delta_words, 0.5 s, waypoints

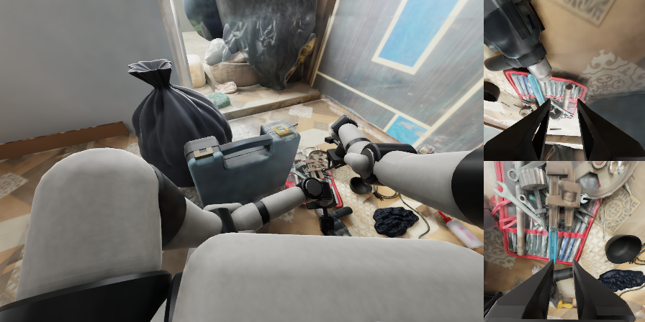R 422 573 501, 0 100 3, 99 0 15, 28. L 292 609 337, 10 94 32, -99 11 -2, 40. Base. Camera 733, 0 73 69, 100 0 0

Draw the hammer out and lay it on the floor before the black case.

R right 0 tipaway 0 close 1 L right 0 close 1 B524501496
